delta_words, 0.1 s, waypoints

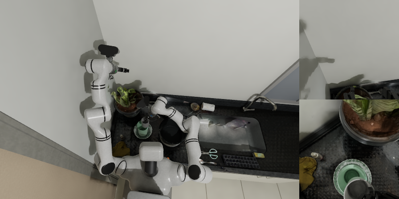R 2 1089 477, -21 97 15, 64 2 77, 5. L -155 759 649, 15 78 61, 97 -1 -23, 62. Camera 1358, 1 86 50, 100 -2 0

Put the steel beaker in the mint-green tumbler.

R left 15 down 13 away 1 tipaway 0 close 5
